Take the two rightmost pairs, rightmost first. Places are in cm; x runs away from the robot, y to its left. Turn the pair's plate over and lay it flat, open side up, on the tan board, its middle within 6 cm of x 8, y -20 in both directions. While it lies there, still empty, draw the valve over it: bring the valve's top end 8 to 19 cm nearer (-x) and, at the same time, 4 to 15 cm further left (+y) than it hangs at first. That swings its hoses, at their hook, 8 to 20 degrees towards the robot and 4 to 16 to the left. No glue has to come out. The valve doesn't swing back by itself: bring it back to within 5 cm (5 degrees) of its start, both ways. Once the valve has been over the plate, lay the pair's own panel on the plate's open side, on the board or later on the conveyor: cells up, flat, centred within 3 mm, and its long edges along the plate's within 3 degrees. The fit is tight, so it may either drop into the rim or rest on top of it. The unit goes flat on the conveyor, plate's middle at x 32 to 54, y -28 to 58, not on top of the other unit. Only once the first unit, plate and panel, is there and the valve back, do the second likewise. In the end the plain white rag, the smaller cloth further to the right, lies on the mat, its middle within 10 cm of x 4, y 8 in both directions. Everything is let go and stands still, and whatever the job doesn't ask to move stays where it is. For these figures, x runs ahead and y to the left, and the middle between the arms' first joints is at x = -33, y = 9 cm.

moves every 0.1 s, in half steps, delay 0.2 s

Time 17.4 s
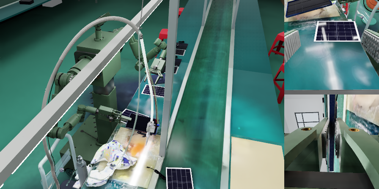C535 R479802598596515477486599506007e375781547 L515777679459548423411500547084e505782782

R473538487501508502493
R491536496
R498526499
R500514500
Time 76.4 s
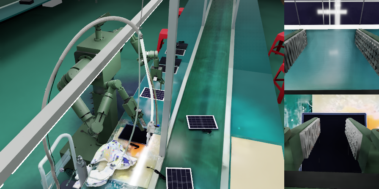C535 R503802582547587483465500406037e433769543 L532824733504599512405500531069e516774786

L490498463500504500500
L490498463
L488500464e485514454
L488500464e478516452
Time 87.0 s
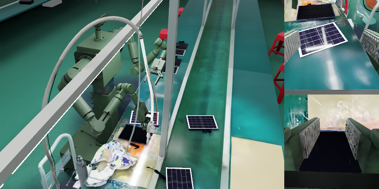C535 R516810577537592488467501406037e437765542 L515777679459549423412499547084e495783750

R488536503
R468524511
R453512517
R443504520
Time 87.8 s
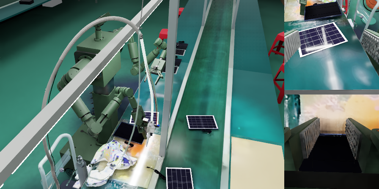C535 R508819580533594489467501406037e432769543 L515777679459549423412499547084e495783750

R451502518
R463502515e480520512
R477502508e486514510
R490502507
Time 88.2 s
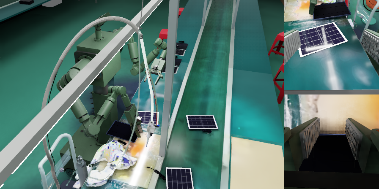C535 R497819584532594489466500406037e428773544 L515777679459549423412499547084e495783750

R497500503
hold
hold
hold
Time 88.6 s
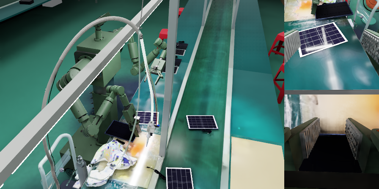C535 R495820585532594489466500406037e426774545 L515777679459549423412499547084e495783750

R500496500
R502490499
R508476500
R513464501
R534458509502500501500
R553454518503500503500
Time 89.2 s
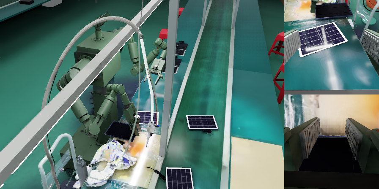C535 R495816585532594489466500406037e430773546 L515777679459549423412499547084e495783750

R576462533502500506532
R593474543502498508532
R588486556503494510524
R580498569503492512506
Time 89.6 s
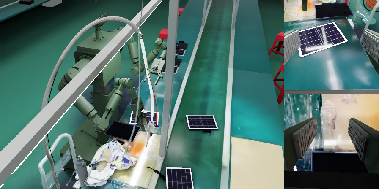C535 R508808590528596490466500406054e443766553 L515777679459549423412499547084e495783750

R565510584503486512500
R555518595503482510500e543476588
R549522601503480510500e536478598
R544526606503480512500
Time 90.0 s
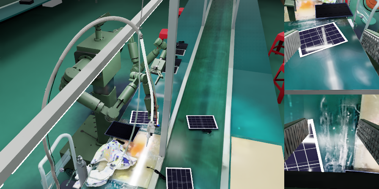C535 R524809606520598495474500403068e457756566 L515777679459549423412499547084e495783750

R537526589501484510500
R533524574500486506500
R520530548501490504500
R509540526501494504500e495504543
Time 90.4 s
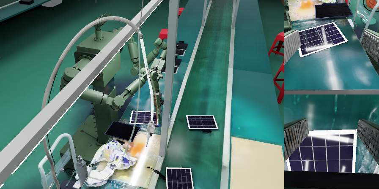C535 R534815626514599499487500401068e463750585 L515777679459549423412499547084e495783750

R503538512e489514528
R496530507
R496518501
R498510499
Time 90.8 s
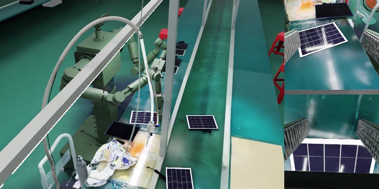C535 R536822631512599500491501400068e463749593 L515777679459549423412499547084e495783750

R499506498
hold
hold
hold
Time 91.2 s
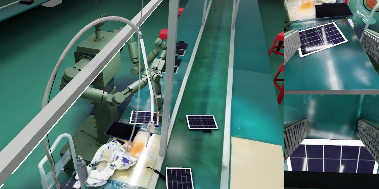C535 R535824631512599500491501400069e463750593 L515777679459549423412499547084e495783750

hold
R500500500
hold
R498500501
R494500500
R489500499
R484500502
R480500503
R478500502
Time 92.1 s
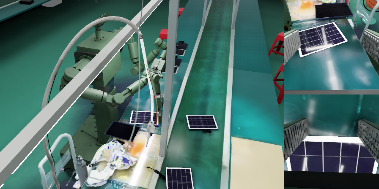C535 R534824631512599500492501400069e462751592 L515777679459549423412499547084e495783750

R471500502
R466500503e479534498
R461502503e477536498
R456502506
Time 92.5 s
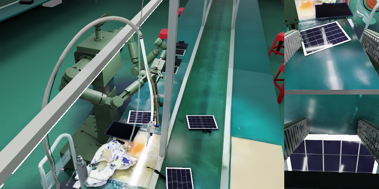C535 R528824632512599499491500400069e460756590 L515777679459549423412499547084e495783750

R457502504
R458502506
R457500504
R457500504
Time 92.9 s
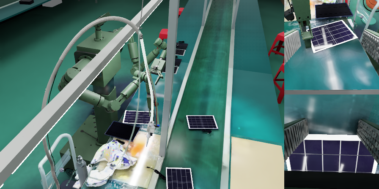C535 R520824633512599500492501400069e455762589 L515777679459549423412499547084e495783750

R457502504
R458502506
R462502504
R466500503
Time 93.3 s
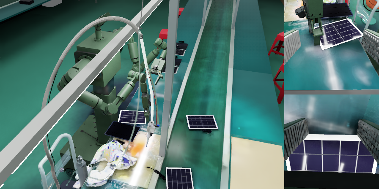C535 R511824633512599500491501400069e451767587 L515777679459549423412499547084e495783750

R478500502
R490500501
R494500500
hold
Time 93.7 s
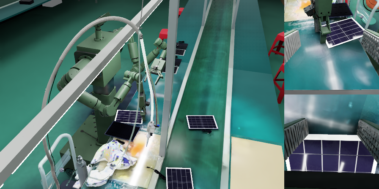C535 R505824634512599500492501400069e448770587 L515777679459549423412499547084e495783750

hold
hold
R500496500
R502490499
R506476498499502498467
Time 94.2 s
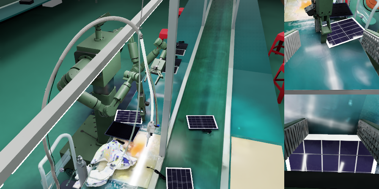C535 R504824634512599500492501400069e448770587 L515777679459549423412499547084e495783750

R505464496501502496467
R503460487506508486476
R502458477512514476500
R493470460518522462506
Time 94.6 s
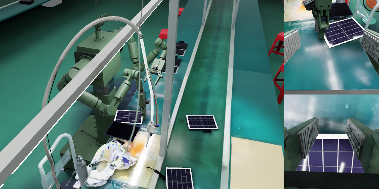C535 R505818633515599500490502401035e447771586 L515777679459549423412499547084e495783750

R490482449522528452500
R482488445523528448500
R479490441525530447500
R475494441525530447500
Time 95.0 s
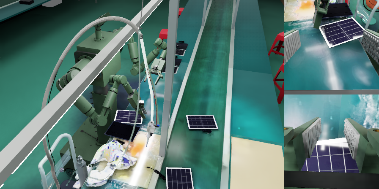C535 R505811624546588509476522405034e429781572 L515777679459549423412499547084e495783750

R475496441523530448500
R460500459525528456500
R446502478529526463500
R425504506532524472500
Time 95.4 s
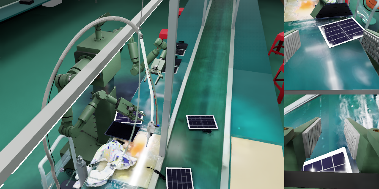C535 R502808613580559509471552419034e389786555 L515777679459549423412499547084e495783750

R409506532534522480500
R401504548539520483500
R397504556539520483500
R396502558539518485500
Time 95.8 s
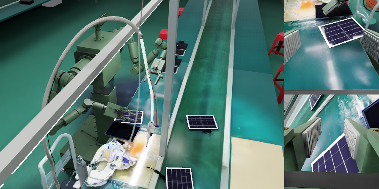C535 R486807616592539505471576442034e359779555 L515777679459549423412499547084e495783750

R398500560539518485500
R398498558539518483500
R400498559541518482500
R413512551534516482500
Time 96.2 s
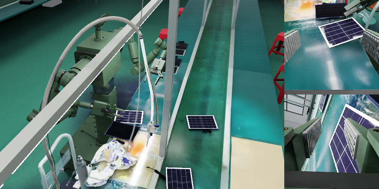C535 R464807628597526500476593473034e350776561 L515777679459549423412499547084e495783750

R426522546528512482500
R448544531517508481500
R466562518509504479500
R482556509503500481500
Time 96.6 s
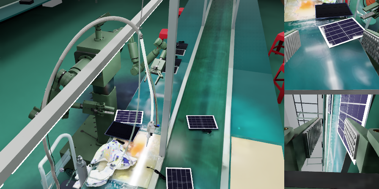C535 R447811637599512494487599498034e350779572 L515777679459549423412499547084e495783750

R493546504498500486500
R499526502500500492500
R501508502
hold
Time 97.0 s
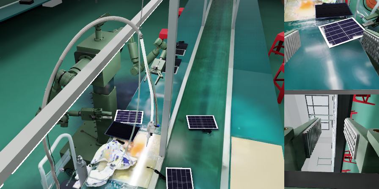C535 R443822639600500493500600500034e356784581 L515777679459549423412499547084e495783750

hold
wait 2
R504500501 L492498488
R510500499 L487498475504500499500
R523500500 L473498447507500496500
